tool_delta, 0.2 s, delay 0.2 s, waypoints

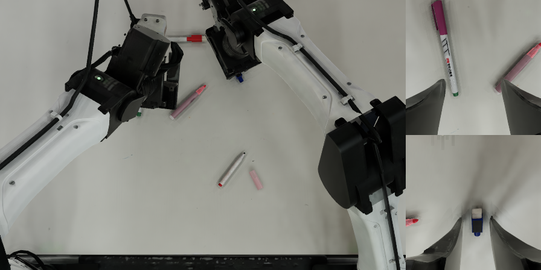R 69 736 285, -12 97 22, 89 1 46, 31. L -100 692 222, 9 86 49, 99 -3 -13, 67. Camera 752, 0 98 19, 100 0 0

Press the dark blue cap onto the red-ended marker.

R498502500500500500499 L448543466493501513501
